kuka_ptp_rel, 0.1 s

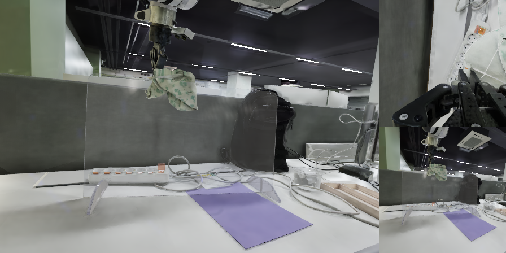R joints 9 22 5 -83 -9 125 -77, 748 155 426, 35 -3 -94, -94 -7 -34, 9. Camera 37 311 311, 91 -40 -9, -39 -92 7

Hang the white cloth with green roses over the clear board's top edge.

GRIP(0.3)
